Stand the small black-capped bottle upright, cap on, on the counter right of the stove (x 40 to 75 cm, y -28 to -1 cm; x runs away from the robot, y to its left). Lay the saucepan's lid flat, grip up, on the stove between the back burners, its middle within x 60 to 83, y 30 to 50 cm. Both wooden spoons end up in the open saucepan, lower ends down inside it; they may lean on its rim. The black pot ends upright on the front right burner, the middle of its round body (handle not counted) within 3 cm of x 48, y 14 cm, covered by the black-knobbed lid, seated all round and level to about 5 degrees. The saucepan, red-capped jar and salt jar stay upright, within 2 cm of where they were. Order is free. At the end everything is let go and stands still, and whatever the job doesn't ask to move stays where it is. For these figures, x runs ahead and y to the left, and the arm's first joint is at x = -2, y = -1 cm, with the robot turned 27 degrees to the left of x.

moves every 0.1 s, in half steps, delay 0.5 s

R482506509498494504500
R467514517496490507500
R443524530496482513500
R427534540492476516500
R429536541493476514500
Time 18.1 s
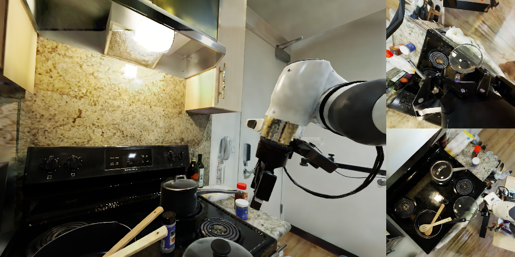C500 R543545354482595526465519408088e666458301

R422538540490474515500
R416536539490472515500
R413532537489472517500
R406532541491472518494
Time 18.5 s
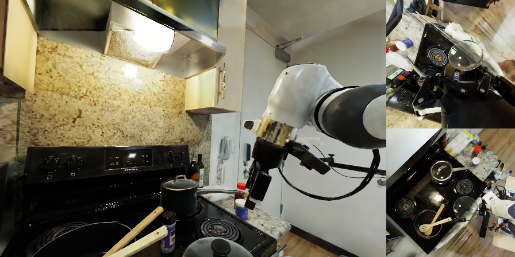C500 R537547358475594525469516406088e662456304

R403532543491472518494
R405532544492472516495
R403532548494472517500
R405530549496474518500
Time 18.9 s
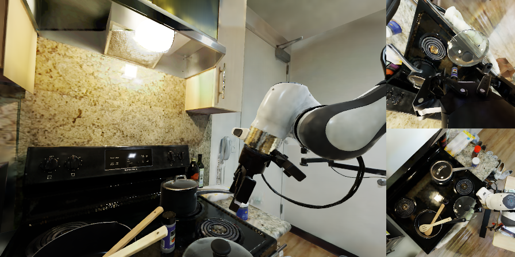C500 R527553363465592517480511403088e653452313

R413528546497476516500
R430520537501482512500
R438514534502484510500
R445508531502486510500
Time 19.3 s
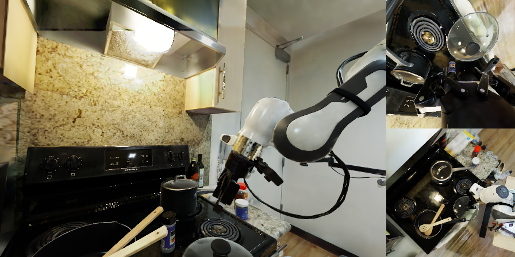C500 R516558368455589507492504400082e641450323

R450506529502488510500
R456506525502488510500
R463504520501490507500
R470502516500490504500
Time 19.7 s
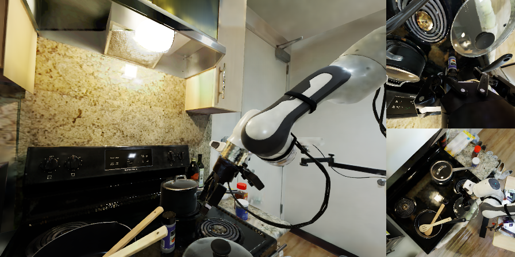C500 R507562373449586500501500400082e630450330

R471500513498492504500
R471500513497492505500
R471500513497492505500
R473502514500492504500
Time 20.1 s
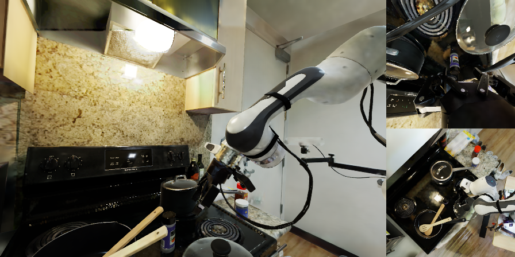C500 R502564376445584498505501400082e623451330

R477500511500494504500
R481498506501494503500
R485496504
R487494503
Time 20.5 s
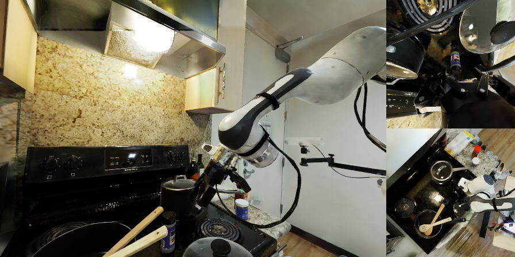C500 R500564377444583496508500400082e620451330

R489494504
R489494504
R491494505
R494496504
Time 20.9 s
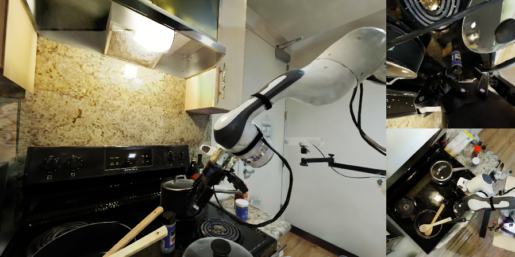C500 R498565378444583495509501400082e617452330

hold
hold
hold
hold
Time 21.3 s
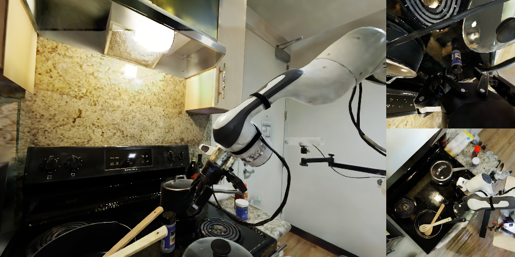C500 R497564378443582494511501401082e617452330

hold
hold
R490516497
R478534496
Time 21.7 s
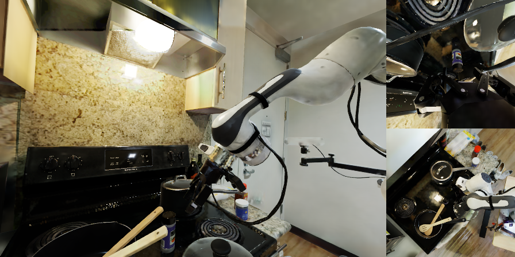C500 R497564378443582494511501401082e616452330

R461558494
R447574494
R453566497
R450568498
R449568499
R455558500
R464550505
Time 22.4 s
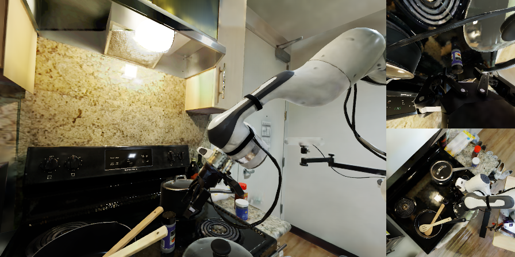C500 R493569377442581493511499401082e610454329

R478532509
R488518512
R493506510499502502460
R496502507497502501460
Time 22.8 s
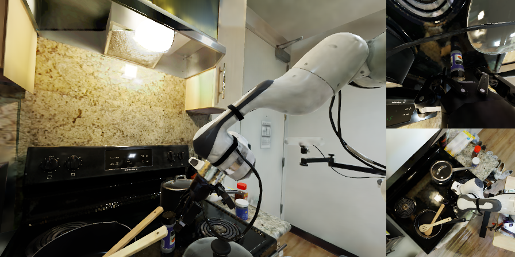C500 R487579375443582494512500401082e599458327

R498502504497502501460
R500502504497500501460
R501502503498500499460
R501502503500500500460
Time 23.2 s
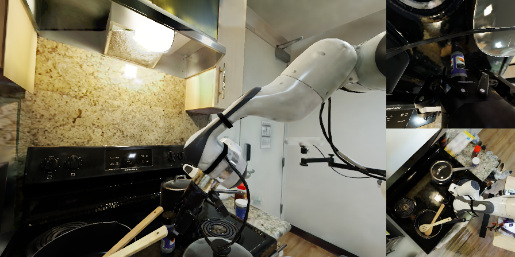C500 R484583376443582494511501401078e594461326

R502502501500500500460
R502504501500500500460
R505486503500500500460
R509468504
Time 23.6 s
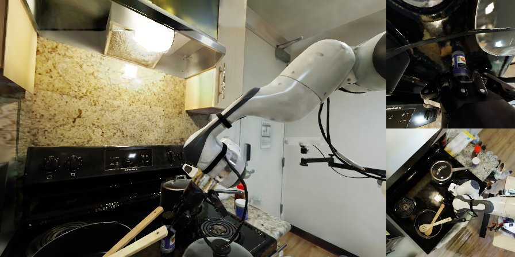C500 R483583376443582494511500401045e593461326

R515432510
R520398510
R526368511
R533356505
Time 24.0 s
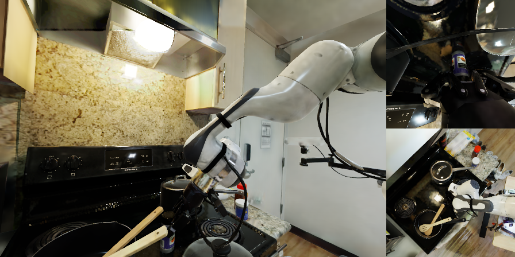C500 R483583376443582493511500401044e594461327

R539370497495504502490
R541388489493504501490
R537418483493502501490
R531440482492502498490
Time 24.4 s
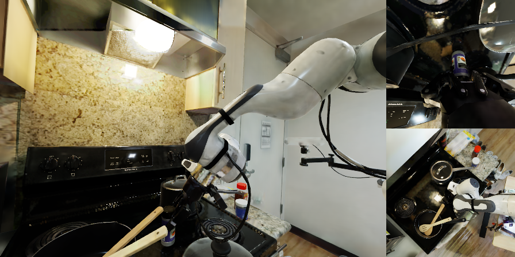C500 R483574380444582495513503401044e598459328

R527464482494502499490
R521480484495504497490
R519490485495504497490
R516492486
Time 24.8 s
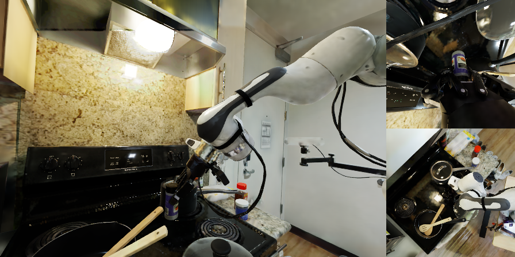C500 R485557382442582496512503401044e609454329

R515490487
R513488487
R512488488
R510490489
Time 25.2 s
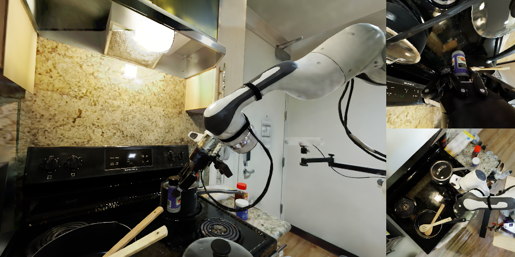C500 R487554381442582495512502401044e614453330

R505494494
R504498497
hold
hold
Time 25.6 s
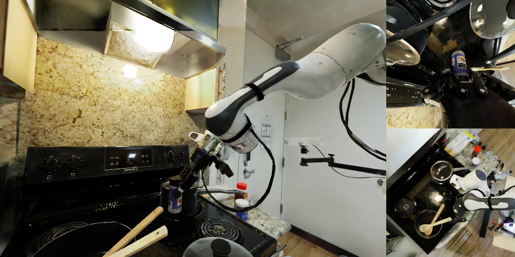C500 R488554381443582495511501401044e615452330

R496502503
R496502503
R496502503
R496502503
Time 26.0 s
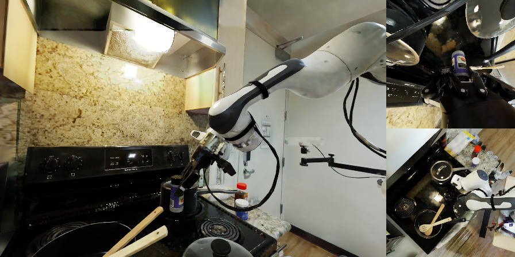C500 R489553380443582494511500401044e617452330

R496502503
R496502503
R496502503
R516502512502498501490
R534502521
R562502533502494501490
R583498539502492501490
R594494540501490503490
R600488536499488502490
R602488533498486504490
R603488531500486504490
R576488518500490504490
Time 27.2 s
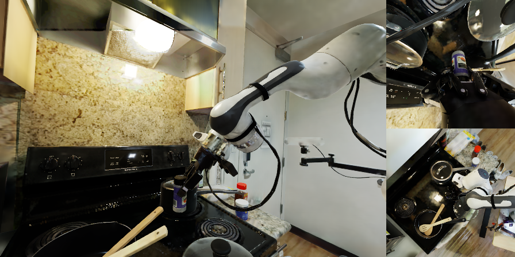C500 R494554384444583495510500401044e619451331

R576488518500490504490
R578490518500488504490
R588492526500488504490
R571490519500490504490
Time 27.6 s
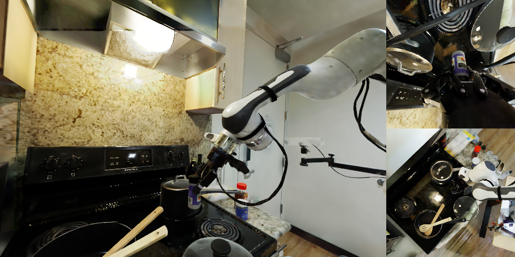C500 R507554391445583492513500401044e627450333

R574488521502490505490
R576488522502488505490
R587490527502488505490
R569490518500490504490
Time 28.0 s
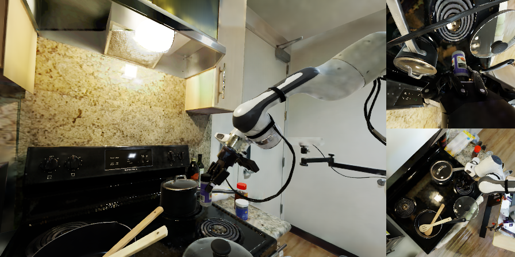C500 R517554396445583491516499401044e635450334

R571490519502490505490
R574490521502490505490
R584492528502488505490
R591500532502488505490
